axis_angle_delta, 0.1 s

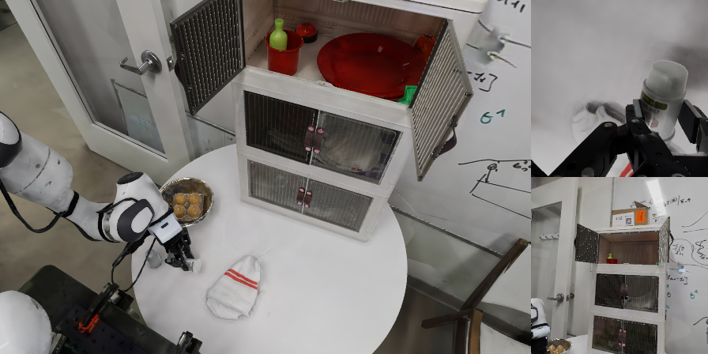R 411 90 63, -10 -43 -90, 89 35 -27, 37. Camera 131 -338 1100, 53 29 -80, 49 -87 0

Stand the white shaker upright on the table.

position: -0.3 0.1 0.5; rotation: 0.04 0.98 -0.18 0.6; gripper: 0.0
